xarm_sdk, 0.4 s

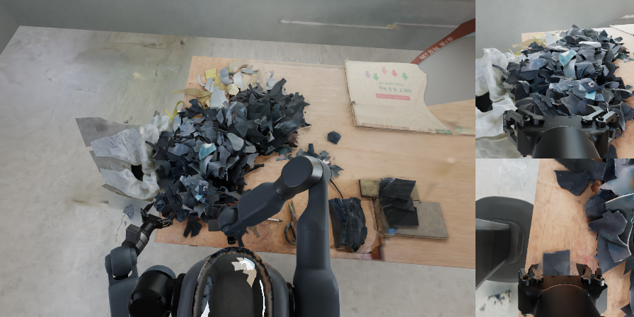R 232 30 28, 0 0 -100, 99 12 0, 71. L 307 329 166, 80 -22 -56, -26 -96 -1, 103. Camera 67 3 1241, 42 2 -91, 7 -100 1
right.set_servo_cartesian([232.1, 30.0, 28.2, -180.0, 0.0, 97.1])
right.set_gripper_position(585)
left.set_servo_cartesian([307.2, 328.9, 166.3, -179.5, -56.0, -15.8])
left.set_gripper_position(850)

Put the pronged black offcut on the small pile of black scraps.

right.set_servo_cartesian([228.3, 32.4, 8.0, -179.9, 0.0, 97.2])
right.set_gripper_position(583)
